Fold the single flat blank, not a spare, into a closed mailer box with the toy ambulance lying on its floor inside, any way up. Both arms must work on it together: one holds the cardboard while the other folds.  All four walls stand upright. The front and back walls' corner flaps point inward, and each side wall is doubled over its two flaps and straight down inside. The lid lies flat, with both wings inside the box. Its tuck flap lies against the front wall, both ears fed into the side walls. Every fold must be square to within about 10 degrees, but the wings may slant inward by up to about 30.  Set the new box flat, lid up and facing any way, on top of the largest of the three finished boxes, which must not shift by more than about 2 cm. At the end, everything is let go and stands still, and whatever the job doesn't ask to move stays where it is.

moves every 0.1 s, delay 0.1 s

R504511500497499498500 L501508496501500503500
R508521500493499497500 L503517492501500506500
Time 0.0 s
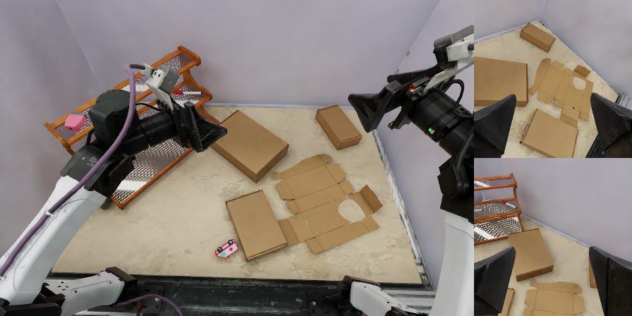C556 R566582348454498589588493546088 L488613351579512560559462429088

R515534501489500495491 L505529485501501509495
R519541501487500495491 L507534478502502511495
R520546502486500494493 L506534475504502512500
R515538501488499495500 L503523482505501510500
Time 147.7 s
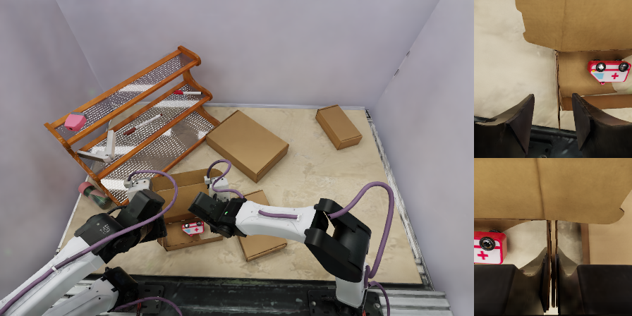C556 R491709331485582555598505520007 L441689318495583556597492521044

L489509497503502493500
L504518500500502496500
L521512506500504497500
L527505511502502497500
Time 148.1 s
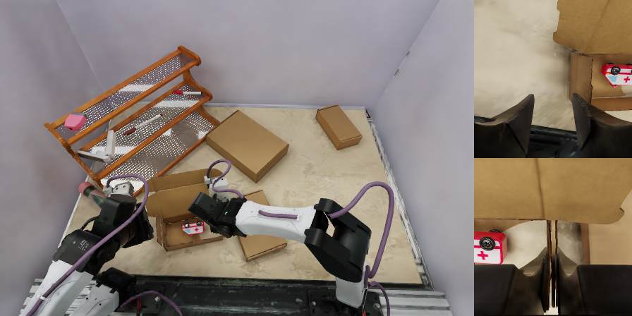C556 R491709331485582555598505520007 L435691316498582557596486523044

L527502514504499497500
L524503516506496497500
L519507516506494497500
L516511515506494497500
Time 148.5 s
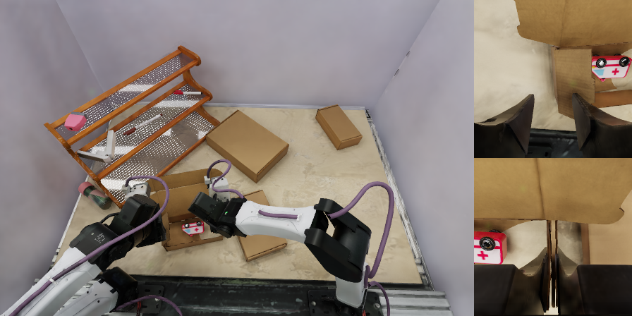C556 R491709331485582555598505520007 L443694317502583555598486517044

L511514513505495497500
L509516512505496497500
L505515512506496497500
L502513512506496498500
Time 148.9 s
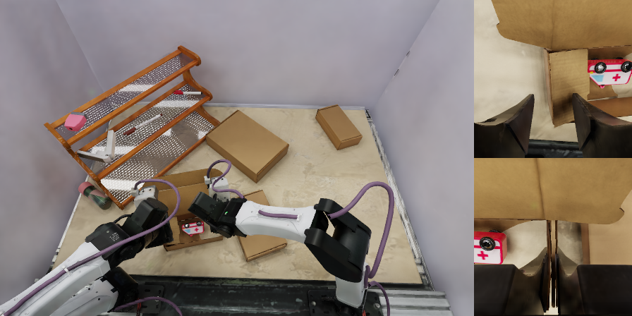C556 R491709331485582555598505520007 L446701317502584555597486518044

L501508512506497498500
L500505511505497499495
L500503511505497500495
L499504509504497501500
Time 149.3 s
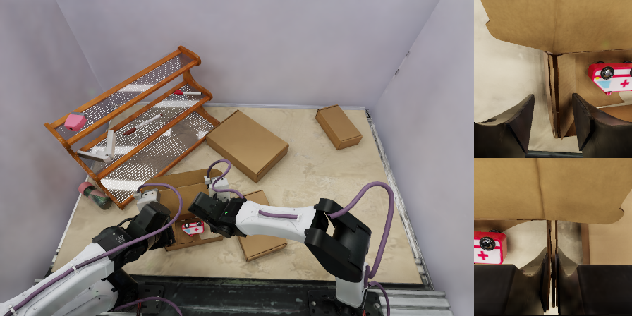C556 R491709331485582555598505520007 L446706318502583556597486518042

L497505508503497502500
L497503507503497501500
L497502507503497502500
L498501507503497503500
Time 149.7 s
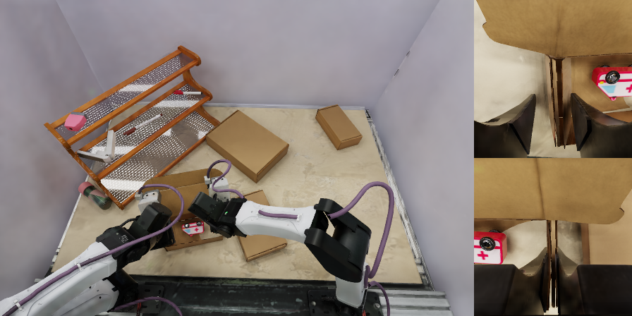C556 R491709331485582555598505520007 L446708318500584555597488519040

L498500506503498502500
L499499506503498501500
L500497506503498500490
L500496506503498500490
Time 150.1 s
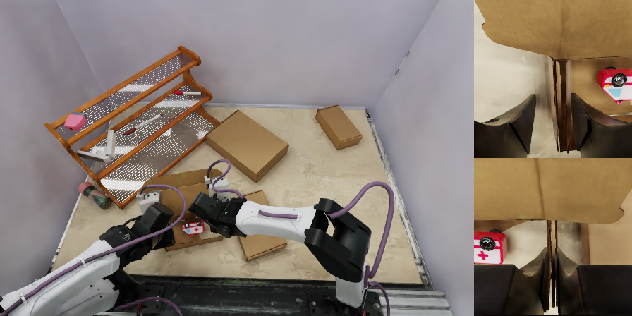C556 R491709331485582555598505520007 L445709318498584554598490519039

L500496506503498500492
L499496505503498500500
L500496505503498500500
L500497504503498500500
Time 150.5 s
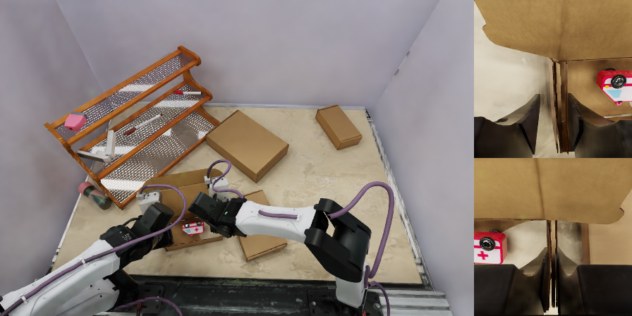C556 R491709331485582555598505520007 L445709319497583555598491519030

L500497503
L501498502501499499489
L501498501500499499489
L501499501500500499492
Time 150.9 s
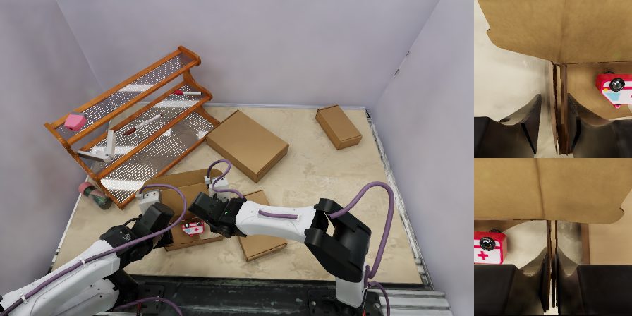C556 R491709331485582555598505520007 L445709320496582557597490521023

hold
hold
hold
L500499499500501500490
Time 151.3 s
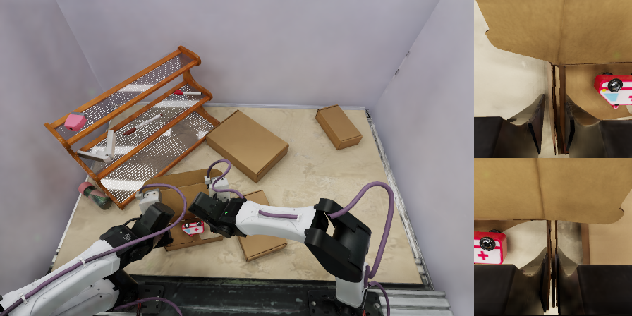C556 R491709331485582555598505520007 L445709320497582557597490521019

L500499499500501500491
L499499499500500500493
L498500499
hold
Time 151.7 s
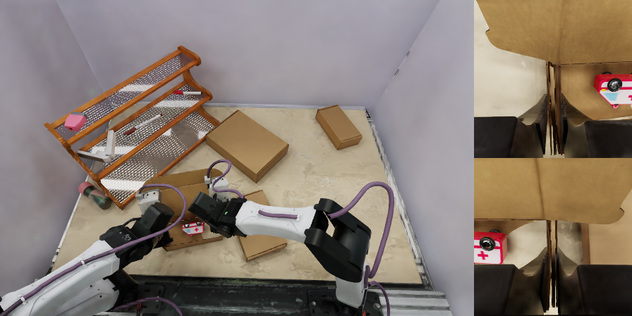C556 R491709331485582555598505520007 L445708320497582557597490521010

hold
hold
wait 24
L501500500500500500491
R500500500 L501500500500500500491
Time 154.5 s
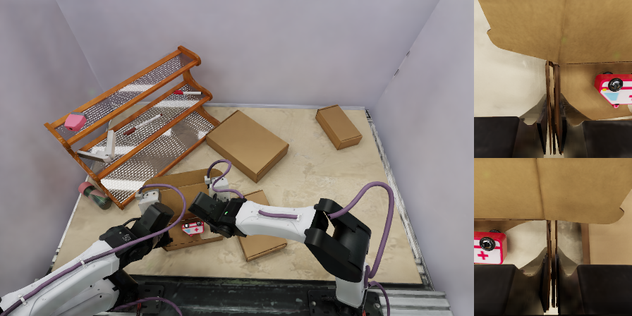C556 R491709331485582555598505520007 L445708320497582557597490521009

R500501499500500500514 L501500500500500500492
R500501500500500500509 L501500500500500500493
R500501500500500500507 L501500500500500500493
R497494503
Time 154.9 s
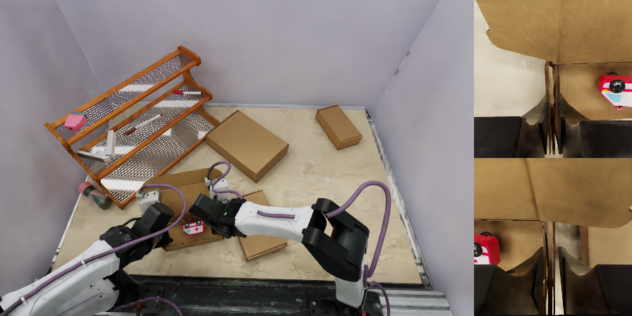C556 R492711331486584553598503520017 L445709320497582557597490520008

R497492502
R497492502
R497492502
R498492503502501502508
R499493503502501501508
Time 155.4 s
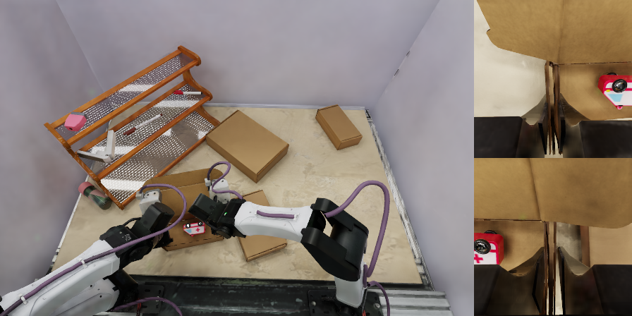C556 R492711331486584553598503520016 L445709320497582557598490520008

R500488502501501501506
R499483501501500501500
R499469501
R498454501
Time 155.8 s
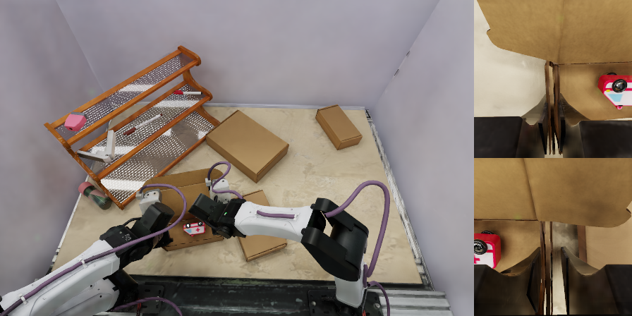C556 R493711331488584553598502520022 L445709320497582557597490520008

R495450503501500503500
R493451504502500505500
R491461504503500506500 L497500499
R488470504503499507500 L497499499
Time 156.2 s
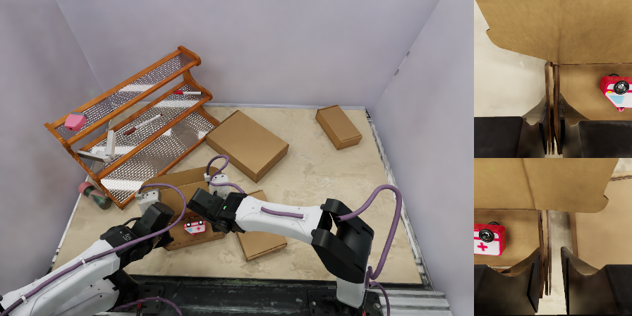C556 R493703330490585552598500520022 L446709320497582557597488522008

R488474506503495509500 L497500499
R489473508503491510500 L497500499
R491469510502483514500 L497500499
R494467513502478517505 L497500499
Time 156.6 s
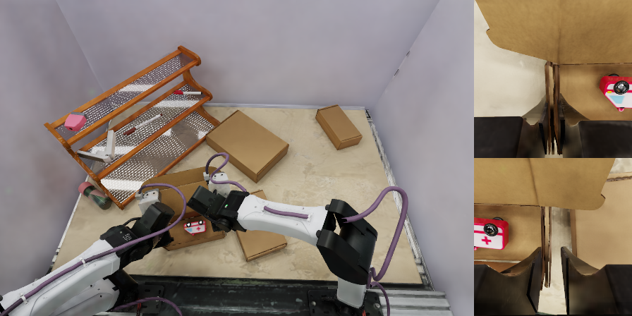C556 R493701330486585550597501524023 L446709320497582557597488522008

R499467515502474518507 L497500499
R503466517503473517506 L497500498
R505467517504472516505 L495502497498501503494
R505469516504471516500 L496502497
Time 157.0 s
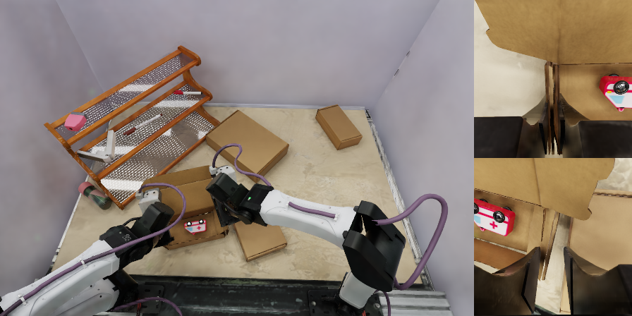C556 R496696332466584542590515542030 L446708320497582557597489521007

R498469514504469518505
R493468512504468519500 L502499501
R488465516504468520500 L502499501
R484463520504468521500 L501499501
